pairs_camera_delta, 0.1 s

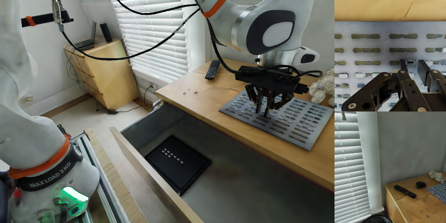R 321 -2 551, 16 78 61, -64 -38 66, 23. Camera 407, -16 -78 -60

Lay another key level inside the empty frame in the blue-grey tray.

position x=-9 y=-28 z=-24 rotation rx=-0.1 ry=+0.1 rz=-0.1 grip=-1
